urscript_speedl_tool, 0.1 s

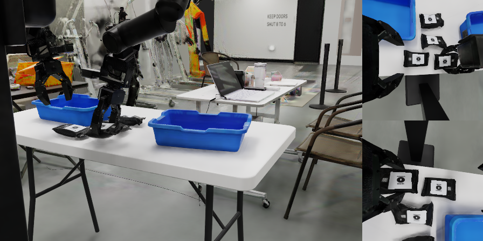R -264 348 1186, -26 97 -3, 38 13 91, 78. L -440 273 1292, 24 96 -13, -49 0 -87, 93. Camera 382, 0 25 97, 100 0 0

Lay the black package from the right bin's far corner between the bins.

speedl(in_tool([-0.009, 0.008, 0.030, 0.00, 0.00, 0.00]), a=5) # right
rq_move(111) # right
speedl(in_tool([0.000, 0.000, 0.000, 0.00, 0.00, 0.00]), a=5) # left
rq_move(25) # left
